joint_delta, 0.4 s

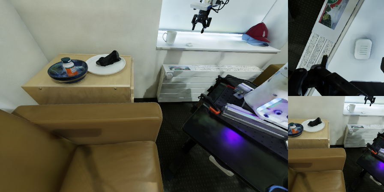R joints -37 36 1 -93 -1 129 66, 551 -412 125, -1 0 -100, 97 -24 -1, 88. Camera 157 572 353, 47 -50 -72, -69 -73 5

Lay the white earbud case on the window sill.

done
